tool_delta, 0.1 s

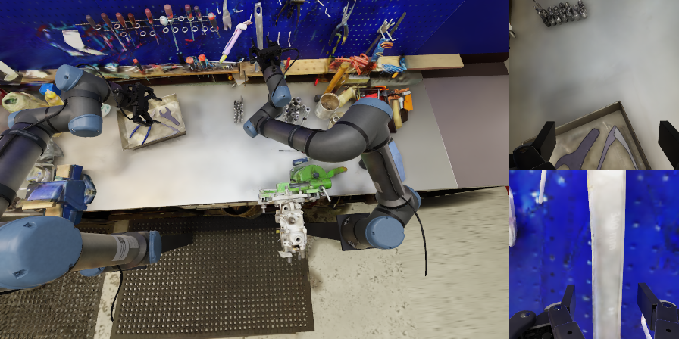R 37 707 772, -28 2 96, 96 -7 28, 58. L -376 762 453, 46 87 18, -4 23 -97, 88. Camera 995, 2 96 26, 100 -2 0

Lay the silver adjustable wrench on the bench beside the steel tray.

R522515445509503503459 L563517475506521487500
